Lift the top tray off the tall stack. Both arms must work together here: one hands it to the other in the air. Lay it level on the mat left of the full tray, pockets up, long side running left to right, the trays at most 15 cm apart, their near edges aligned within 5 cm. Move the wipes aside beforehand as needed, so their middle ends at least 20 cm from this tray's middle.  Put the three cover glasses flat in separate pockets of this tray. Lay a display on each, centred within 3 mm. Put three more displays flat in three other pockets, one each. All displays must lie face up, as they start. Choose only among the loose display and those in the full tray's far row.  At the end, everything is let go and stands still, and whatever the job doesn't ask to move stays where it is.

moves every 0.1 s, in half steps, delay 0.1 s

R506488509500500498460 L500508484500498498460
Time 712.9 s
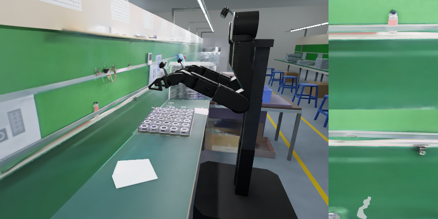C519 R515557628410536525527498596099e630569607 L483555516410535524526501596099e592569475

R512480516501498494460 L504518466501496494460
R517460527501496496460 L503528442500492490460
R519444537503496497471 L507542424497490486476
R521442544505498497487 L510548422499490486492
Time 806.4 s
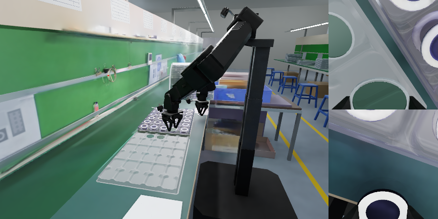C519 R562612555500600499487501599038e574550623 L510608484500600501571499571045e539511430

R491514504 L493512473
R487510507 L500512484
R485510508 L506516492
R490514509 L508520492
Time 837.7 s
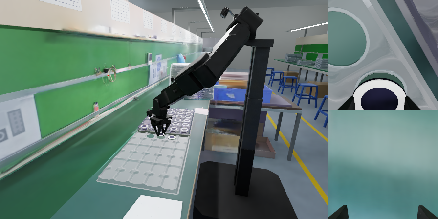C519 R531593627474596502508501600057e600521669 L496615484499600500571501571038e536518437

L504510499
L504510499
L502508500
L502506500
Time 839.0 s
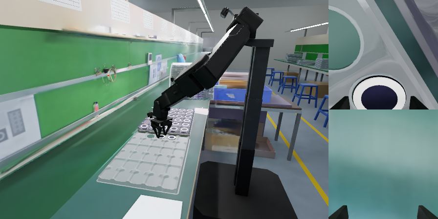C519 R531593627474596502508501600057e600521669 L497617484499600500571501570048e536519438

hold
L496494501
L494488499
L492472500
L490458500
L486444528
L475432549
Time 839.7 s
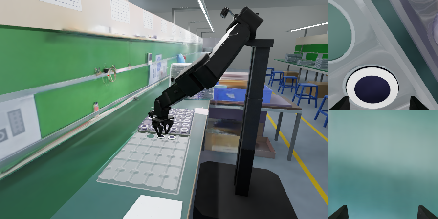C519 R531593627474596502508501600057e600521669 L499615484502600498572500570048e536518437

L466444580505502505500
L466464590507502504500
L472478599507504504500
L478482561
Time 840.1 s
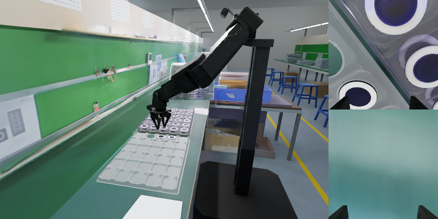C519 R531593627474596502508501600057e600521669 L496609496501600498571500570048e533519441

L473480552
L470482556
L465480576
L472482564e483514541
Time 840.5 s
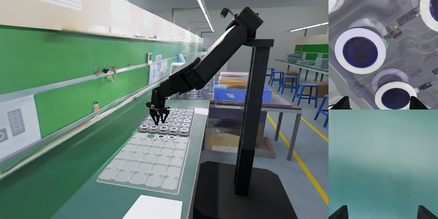C519 R531593627474596502508501600057e600521669 L494608507501600499571500570048e529522448

L474484554e485512539
L472484554
L471486569
L472480562
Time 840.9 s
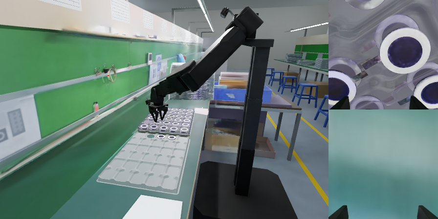C519 R531593627474596502508501600057e600521669 L492607519501600499572500570048e526525457

L470480556
L469484553
L465482568499500502500
L475480559
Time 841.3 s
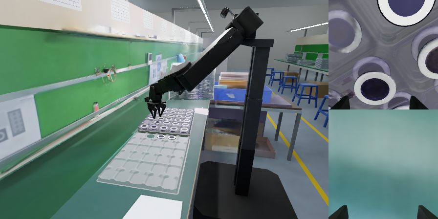C519 R531593627474596502508501600057e600521669 L489606531501600499572500570048e523527467

L474482554
L471488550
L464486566
L475480557e476478555
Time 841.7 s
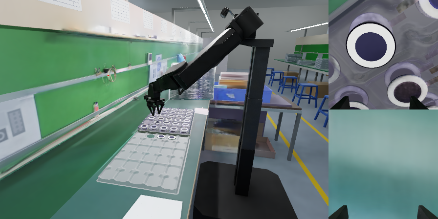C519 R531593627474596502508501600057e600521669 L487606543502600499572499569048e520527478

L473482552e480476552
L467484549
L467486559
L479482557
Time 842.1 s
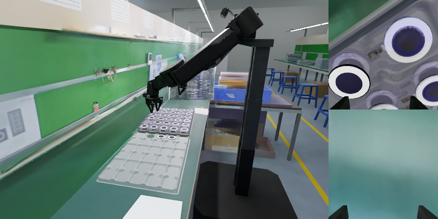C519 R531593627474596502508501600057e600521669 L484605554502600499572500569048e517526490

L478492538
L477502524
L476504518
L482494521
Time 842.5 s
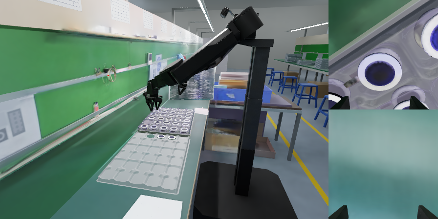C519 R531593627474596502508501600057e600521669 L483607562501600499572500569048e517526500

L486494510
L485498497
L486504493
L491506496
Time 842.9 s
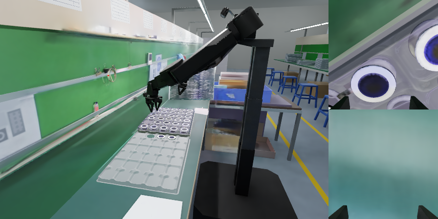C519 R531593627474596502508501600057e600521669 L483608564501600499572500569048e518526503

L496508499
L498508500
L500508498
L501506496
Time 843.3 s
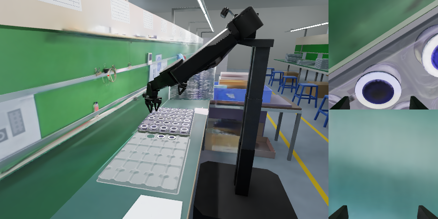C519 R531593627474596502508501600057e600521669 L482609564500600500572500569048e518526504

L501504498
hold
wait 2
L503506497
L504510493
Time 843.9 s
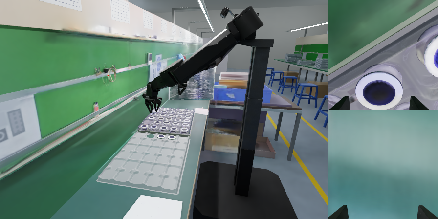C519 R531593627474596502508501600057e600521669 L482610564500600499572501569048e518526504

L506514492
L504514493
L500512492
L501512494
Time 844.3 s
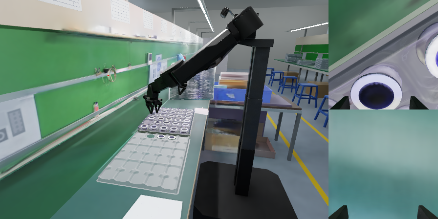C519 R531593627474596502508501600057e600521669 L483612563500600500572500569048e519527504

L501510496
L502506500
L502504500
L500504500
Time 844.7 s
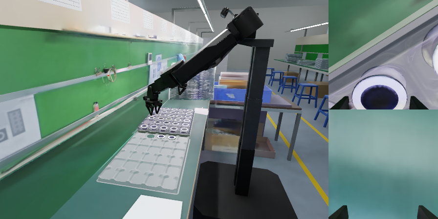C519 R531593627474596502508501600057e600521669 L483613562500600499572501569048e519528504

L500504500500502500486
L502504500500502500486
L499504496498498500493
L499504494
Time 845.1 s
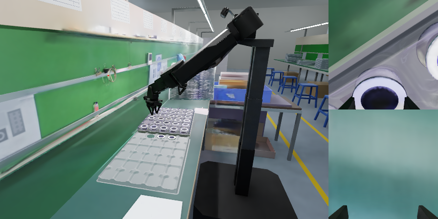C519 R531593627474596502508501600057e600521669 L483613563500600500573500568038e519528505

L499504494
L499504494
L499504494500500500506
L499504494
L498504492
L498504492
L499504494
L499504494
L499504494
L499502494
L495498495
L491492498
L490480494
L490470492
L485462473
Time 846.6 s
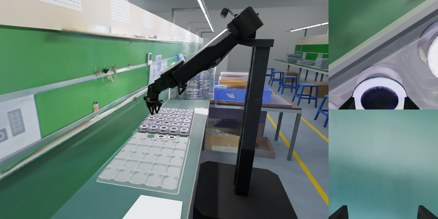C519 R531593627474596502508501600057e600521669 L484613563501600499573500569038e519528503

L479462445
L474468453
L477476454
L480480458
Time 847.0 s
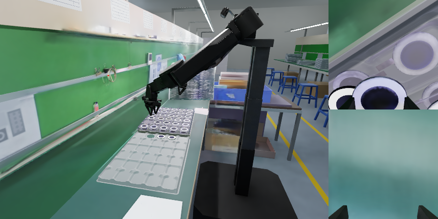C519 R531593627474596502508501600057e600521669 L482610552500600497573502569038e518526493

L480480443
L473486422502494501500
L474486424
L482490434
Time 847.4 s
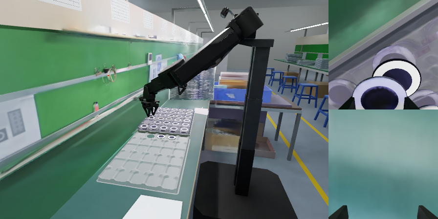C519 R531593627474596502508501600057e600521669 L478609540500600498572502569037e517525483

L485492436
L485494430
L485494428
L485494428
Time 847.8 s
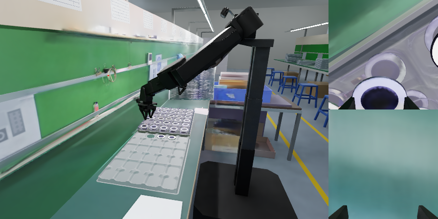C519 R531593627474596502508501600057e600521669 L475609526499600498573502569037e518522473

L485494428
L484494426502496501500e517496451
L484496424e517498453
L483498422
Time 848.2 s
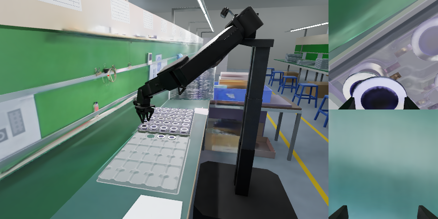C519 R531593627474596502508501600057e600521669 L473609512499600499573501568037e520521464

L480496418
L477496419498494500500
L480500425498494500500
L480498441500494502500
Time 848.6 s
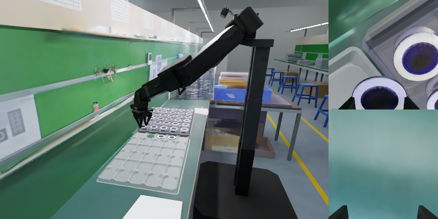C519 R531593627474596502508501600057e600521669 L471610498500600499573501569037e522519458

L484494461
L488506474
L490514484
L494516483
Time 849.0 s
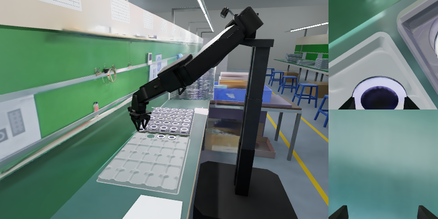C519 R531593627474596502508501600057e600521669 L468611491499600499571501570037e522518457

L499514494
L500514500
L498514500
L498514499
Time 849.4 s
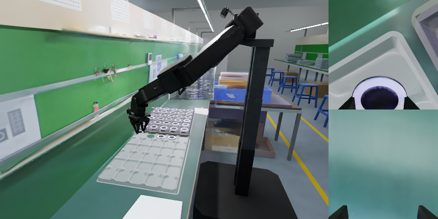C519 R531593627474596502508501600057e600521669 L468614489499600499571502571037e522519458

L498514500
L500516500
L500510500
L502504500
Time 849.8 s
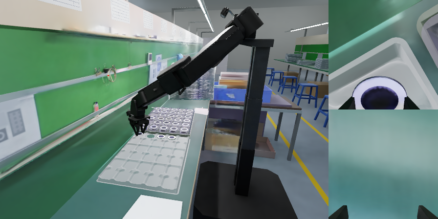C519 R531593627474596502508501600057e600521669 L467617489499600499571502571037e522520461

hold
hold
hold
L500500500500500500514
L500498500500500500508
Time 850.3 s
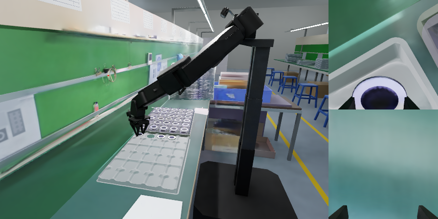C519 R531593627474596502508501600057e600521669 L467617489499600499571502571040e522521461

hold
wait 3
L496494501
L492488502
L492474502
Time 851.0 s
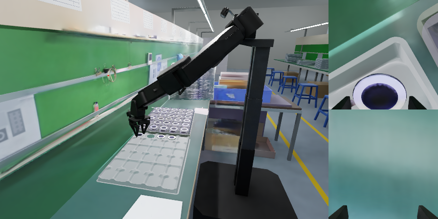C519 R531593627474596502508501600057e600521669 L468617489500600498571501571046e522521461

L491458504
L494444526
L495434547505498503500
L497446581507500504500
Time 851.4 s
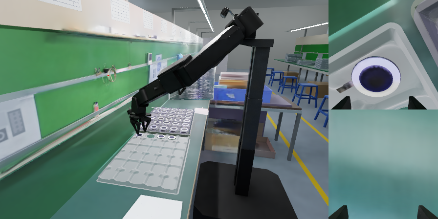C519 R531593627474596502508501600057e600521669 L470613490502600496570502572046e522519458

L496460594508500506500
L500472593507498504500
L497478573507500502500
L500480570
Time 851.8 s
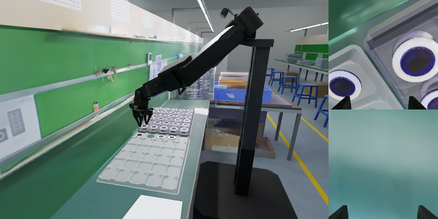C519 R531593627474596502508501600057e600521669 L471608503500600497568502573046e522520459

L500480570502496501500
L502478586505498503500e495518538
L500480576507502502500e495514530
L505482571506498501500
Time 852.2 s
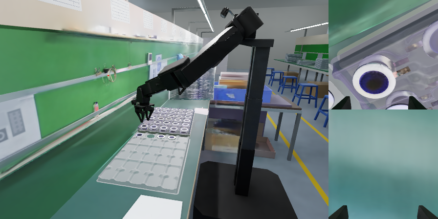C519 R531593627474596502508501600057e600521669 L472606515499600497567503574046e521522465

L511490563
L512490577504498501500
L508490570
L510488566502500501500
